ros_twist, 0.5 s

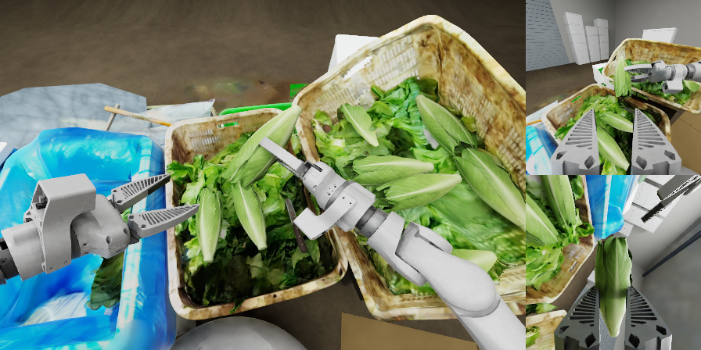R 641 -118 625, 73 68 -6, -26 36 90, 61. L 527 72 627, 62 -62 -48, -71 -71 0, 87. Camera 295 -89 1046, 55 -2 -84, -2 -100 1

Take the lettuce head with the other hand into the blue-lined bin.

right_twist: {linear: {x: -0.046, y: 0.098, z: -0.005}, angular: {x: -0.09, y: -0.16, z: 0.04}}
right_gripper: {position: 0.058}
left_twist: {linear: {x: 0.009, y: -0.025, z: 0.008}, angular: {x: 0.00, y: 0.00, z: 0.00}}
left_gripper: {position: 0.087}
